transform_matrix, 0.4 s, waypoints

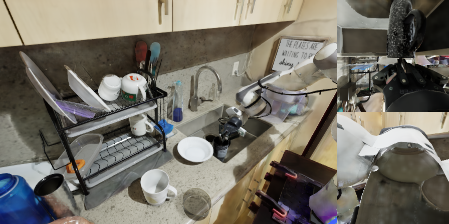R 473 -125 175, 10 94 -32, -99 11 1, 15. Camera 223 600 790, 57 -64 -52, -75 -66 -2
matrix: -0.048 -0.994 0.098 0.473 -0.321 0.108 0.941 -0.125 -0.946 0.013 -0.324 0.175; gripper: 0.015

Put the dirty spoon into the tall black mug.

matrix: -0.054 -0.993 0.104 0.472 -0.314 0.116 0.942 -0.123 -0.948 0.018 -0.318 0.176; gripper: 0.000
